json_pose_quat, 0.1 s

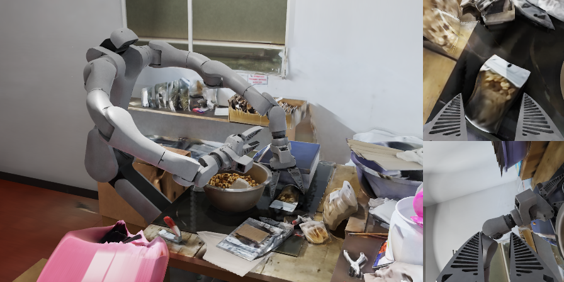R 585 -40 306, 36 92 13, -20 21 -96, 59. L 691 78 26, 23 -17 -96, -91 -39 -15, 119. Camera 982 -1597 871, -33 88 -34, 94 35 0
{"right": {"position": [0.585, -0.040, 0.306], "rotation": [0.749, -0.628, 0.207, -0.040], "gripper": 0.059}, "left": {"position": [0.691, 0.078, 0.026], "rotation": [0.006, 0.820, -0.553, 0.146], "gripper": 0.119}}

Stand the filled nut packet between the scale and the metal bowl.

{"right": {"gripper": 0.060}, "left": {"rotation": [0.007, 0.820, -0.553, 0.146], "gripper": 0.113}}
